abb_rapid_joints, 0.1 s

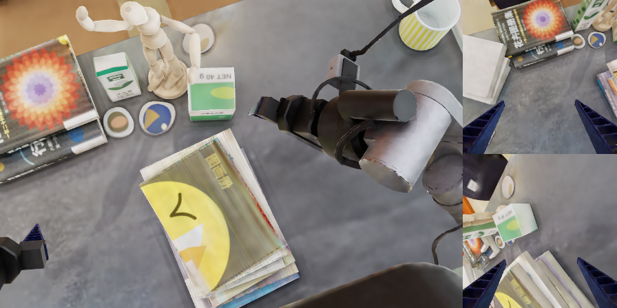R joints -16 -26 13 -128 -35 90 -13, 364 -110 128, 44 32 -84, -53 -66 -53, 103. L joints -2 39 25 -138 53 101 87, 336 328 204, 52 -13 -84, -26 -97 -1, 103. Camera 187 34 1017, 17 -6 -98, -33 -94 0
T_ROB_R: MoveAbsJ [-15.9,-26.0,13.1,-128.1,-35.1,90.4,-13.5], vmax, fine, tool0;
T_ROB_R: g_MoveTo 103.4;
T_ROB_L: MoveAbsJ [-1.7,39.1,25.5,-137.7,52.6,101.3,87.2], vmax, fine, tool0;
T_ROB_L: g_MoveTo 103.4;

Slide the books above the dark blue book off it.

T_ROB_R: MoveAbsJ [-16.9,-28.3,16.3,-126.3,-38.1,91.5,-1.6], vmax, fine, tool0;
